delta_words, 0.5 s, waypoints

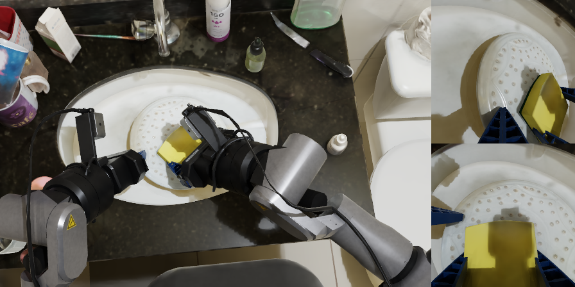R -57 1006 269, -60 72 35, 66 18 73, 67. L -137 998 258, 37 74 57, 85 -51 10, 0. Camera 990, 0 96 27, 100 0 0

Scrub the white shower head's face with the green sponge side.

R left 3 up 3 away 6 tipaway 0 close 41 L left 2 down 13 near 10 tipnear 3 tipleft 1
